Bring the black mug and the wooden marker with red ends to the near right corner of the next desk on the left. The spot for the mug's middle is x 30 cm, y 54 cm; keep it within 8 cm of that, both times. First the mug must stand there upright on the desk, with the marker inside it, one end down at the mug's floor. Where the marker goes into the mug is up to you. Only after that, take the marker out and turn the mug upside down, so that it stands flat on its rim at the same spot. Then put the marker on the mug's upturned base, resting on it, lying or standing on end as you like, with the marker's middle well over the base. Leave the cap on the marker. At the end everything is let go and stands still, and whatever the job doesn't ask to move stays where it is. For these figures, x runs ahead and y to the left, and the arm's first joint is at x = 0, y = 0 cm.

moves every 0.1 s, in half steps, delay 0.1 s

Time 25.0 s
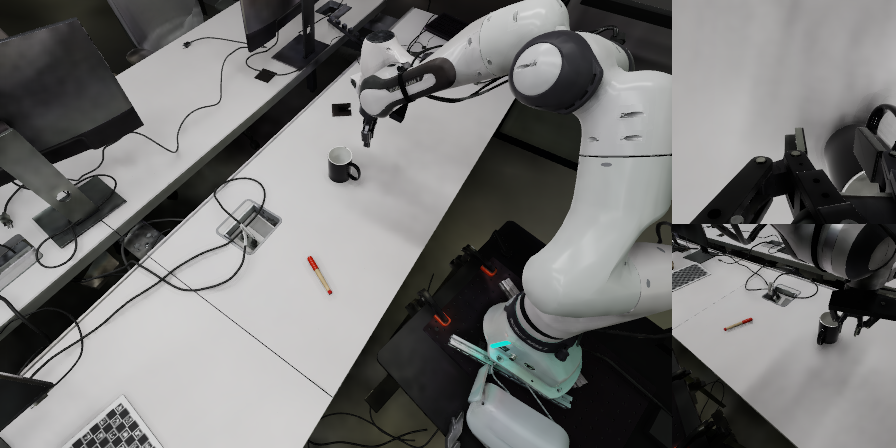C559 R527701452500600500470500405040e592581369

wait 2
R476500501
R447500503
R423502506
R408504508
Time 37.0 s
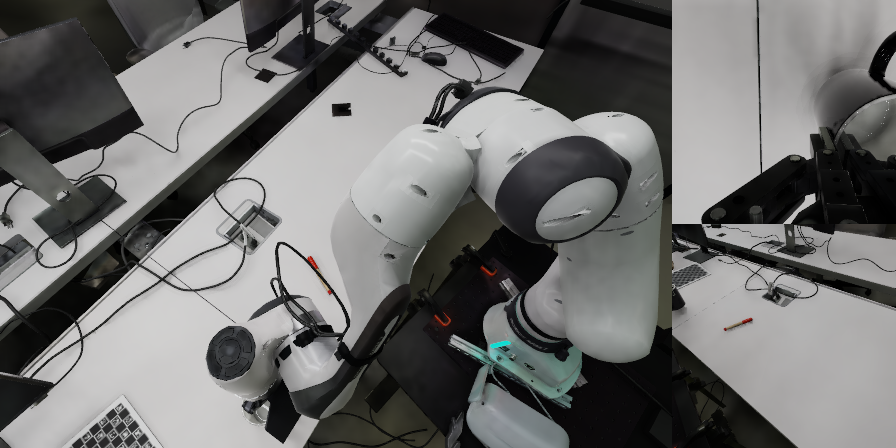C559 R466705271502600498444499417006e549568314

R493498495
R494496499
R496494503
R495492507
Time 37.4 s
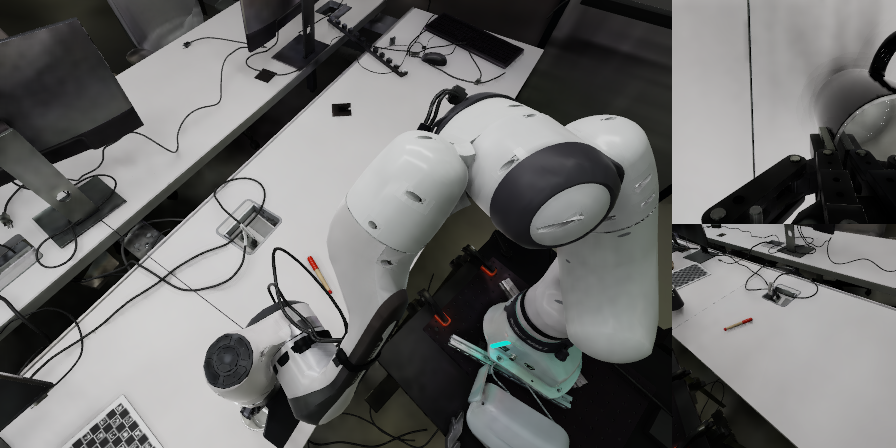C559 R465706268502600498444499417006e548570313

R497492508
R499492506
R501492504
R504492502
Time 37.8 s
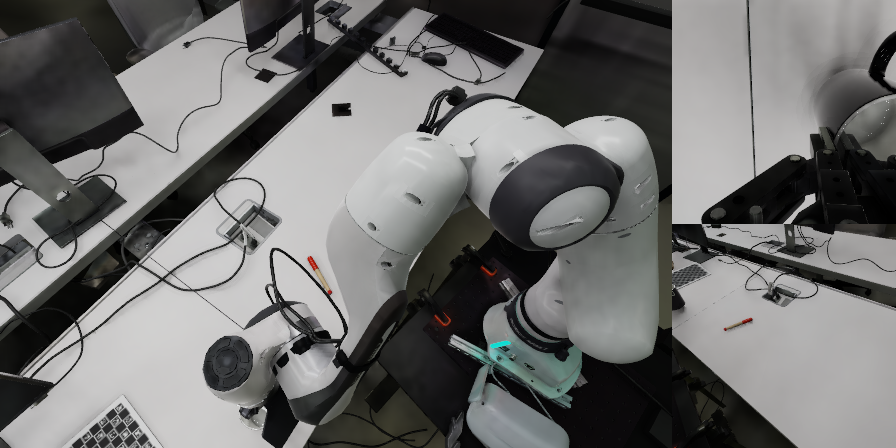C559 R465706269501600499444500417006e548570313

R504492502
R504494502
R506496503
R506498503
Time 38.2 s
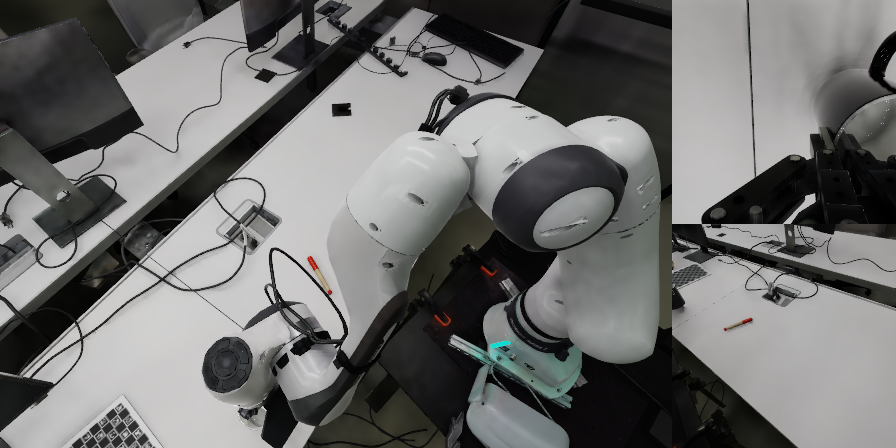C559 R464705269500600500444500417006e548569312

R508500501
R506502501
R504502501
hold
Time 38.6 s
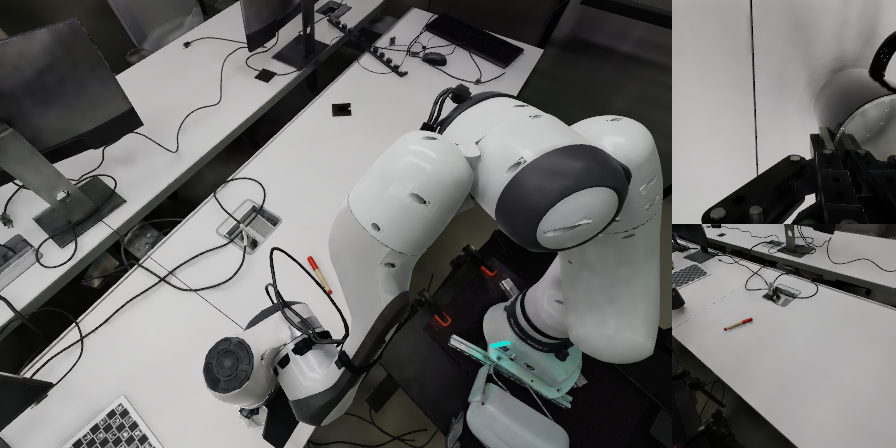C559 R465705269500600500444500417006e549569312

hold
R498508498
R498516498
R498526498
R497536496
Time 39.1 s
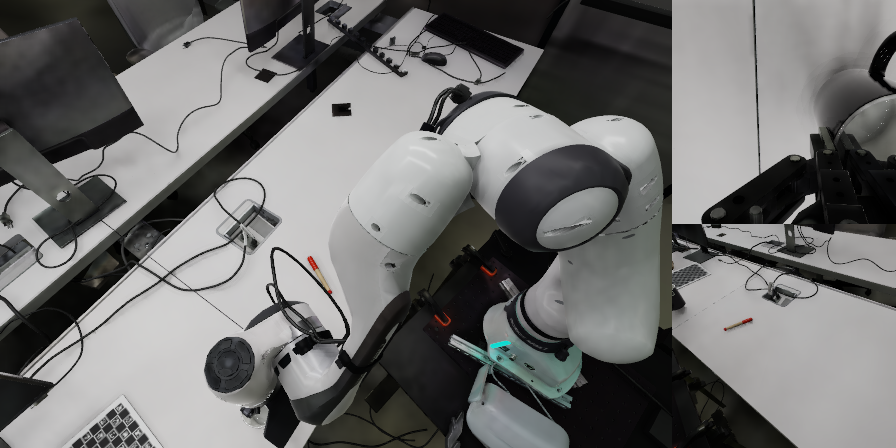C559 R466706270501600501444501417006e548569312

R493538493
R491538489
R490534487494500501495
R490530487494500503495
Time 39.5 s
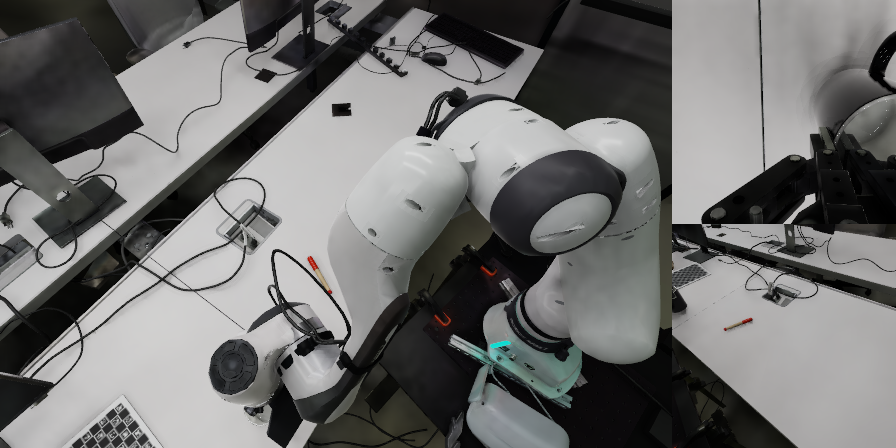C559 R466709271501600502444502417006e548570312

R487526488494500503495
R487522488
R489520489
R490518487
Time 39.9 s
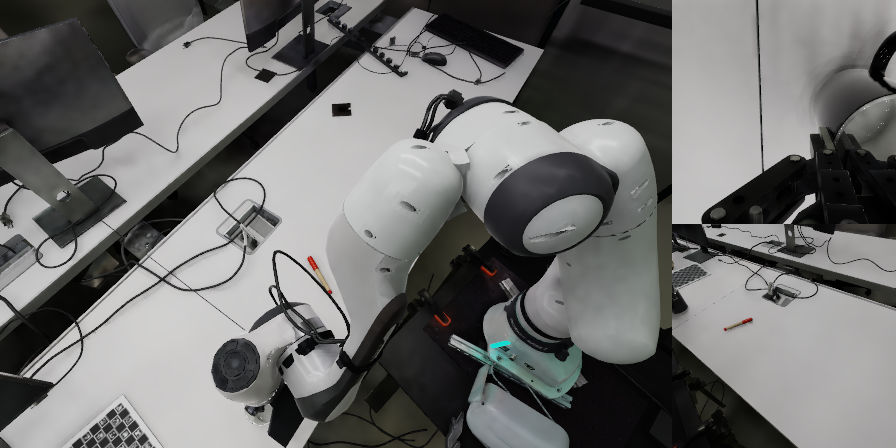C559 R466710271501600501443501418006e547571312

R490518487496500501533
R491516489496500501533
R491512493498500500530
R495510495498500500521
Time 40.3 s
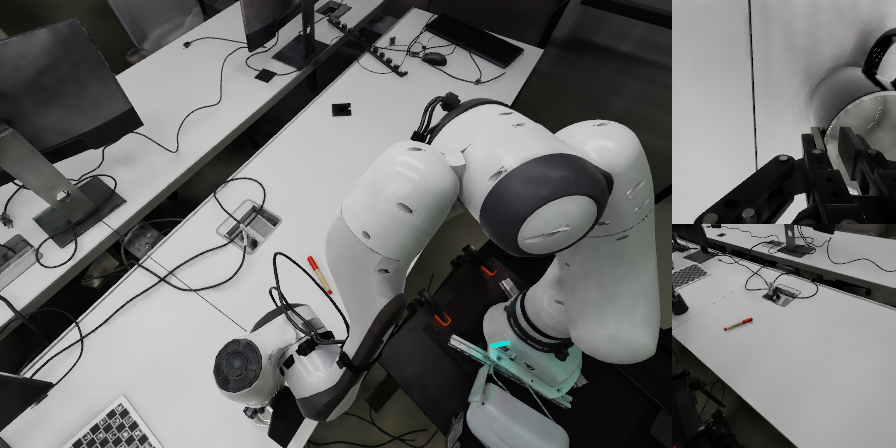C559 R466711270499600500444499417022e546571312

R496508498500500498512
R500508500
R500504500
hold
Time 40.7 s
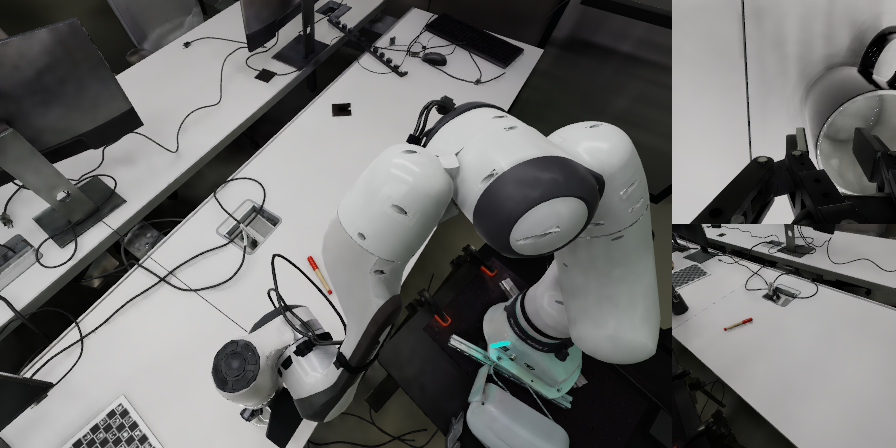C559 R465712269499600499444499417039e545573312

R501498504
R503498504
R503498504
R503498504
R504498502
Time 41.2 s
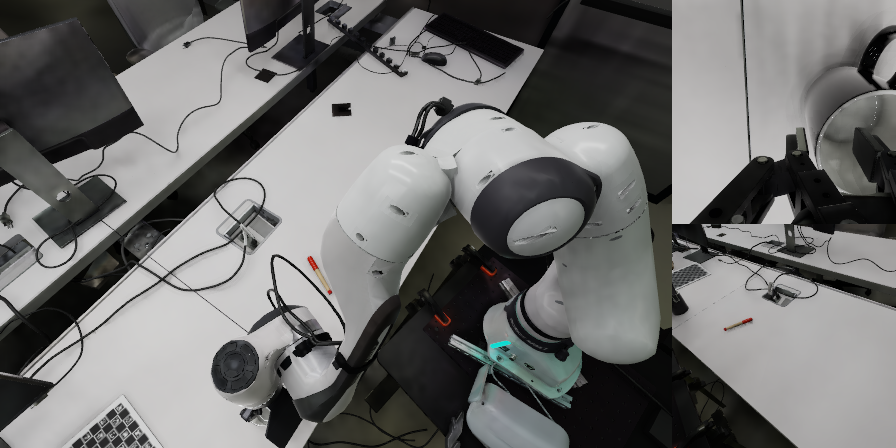C559 R465713269500600499444499417039e545573312

R502464502
R502432502
R504402502
R508380501
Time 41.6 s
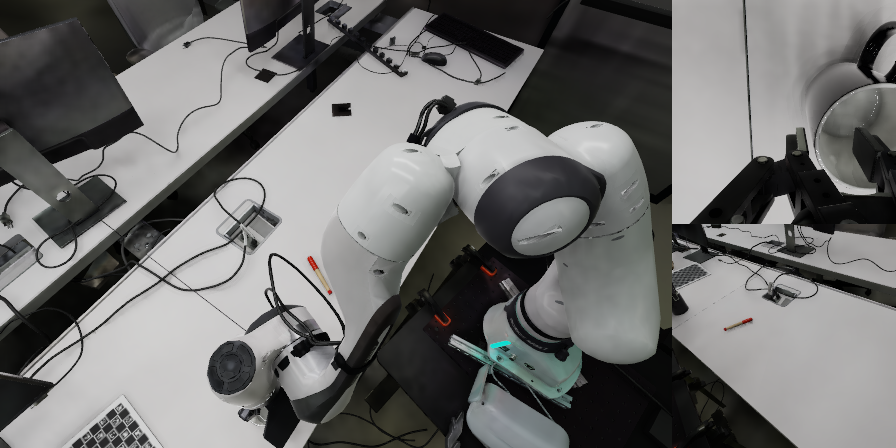C559 R464709269500600500443500418039e546572312

R514406502
R518440504
R524474503
R524492501494496497500
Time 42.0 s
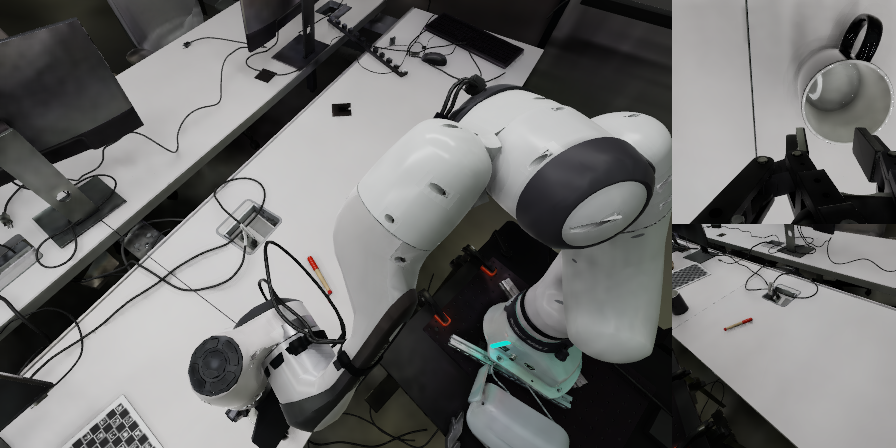C559 R462697269498600502442501418039e551566311

R524498501494496497500
R520494501494496497500
R514492500
R508492499
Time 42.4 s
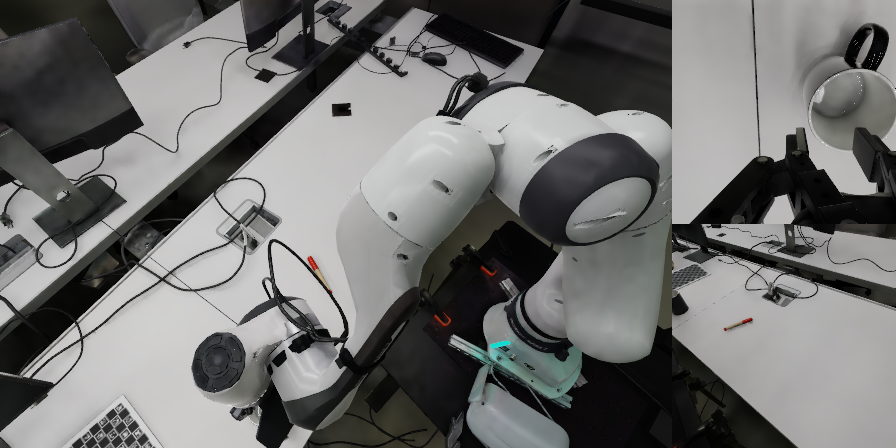C559 R464697269500600500443501418039e552565312

R502492498
R500496498
hold
hold
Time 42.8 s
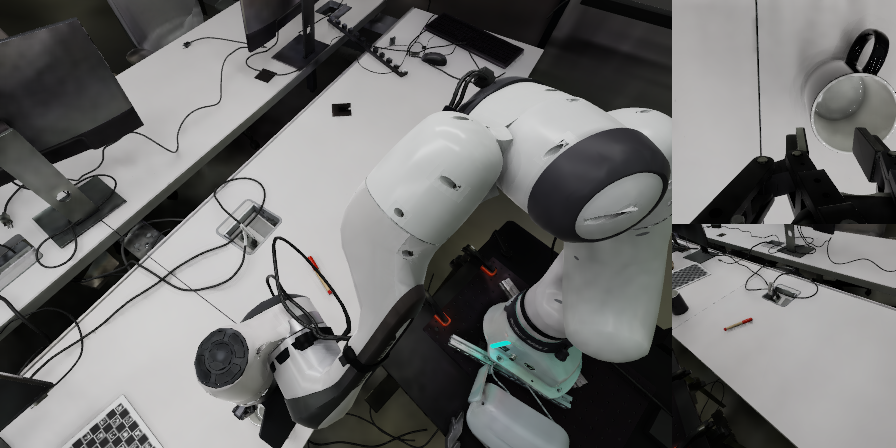C559 R465696269500600500444500417039e553564312

hold
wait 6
R496506512500502498500e495506507
R492516545499506492500e488518531
R488532597496512483500e478536564
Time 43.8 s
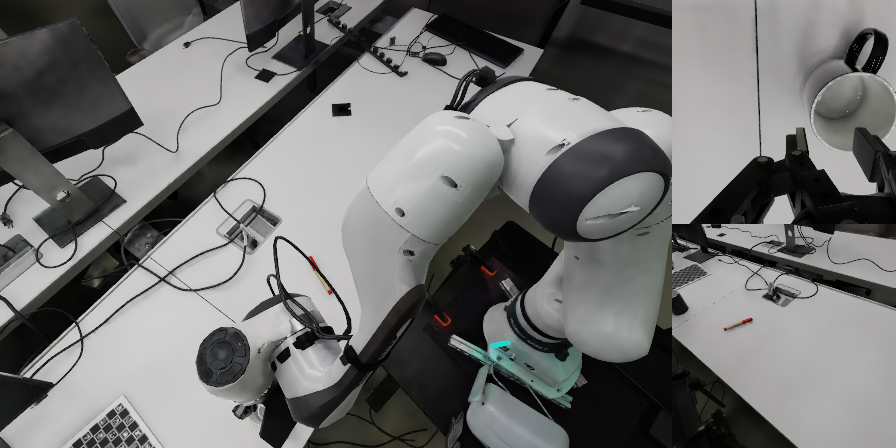C559 R465696270500600499444500417039e554564312

R486550654491520473500e473560603
R489564700484526466500e472586644
R497572729475532462500e482610673
R513576744467536461500e501628694
